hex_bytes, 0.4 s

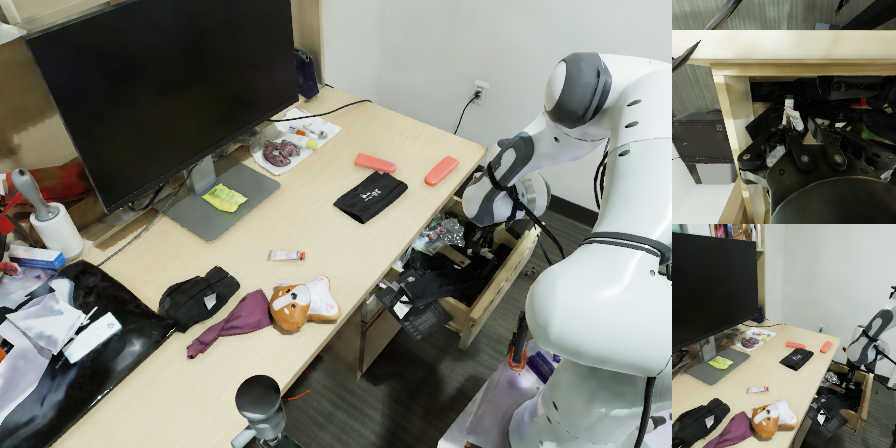R 381 987 867, 0 100 1, -63 0 -77, 35. Camera 830, 0 72 70, 100 0 0

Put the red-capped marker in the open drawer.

750A5C31B81080075C6D8
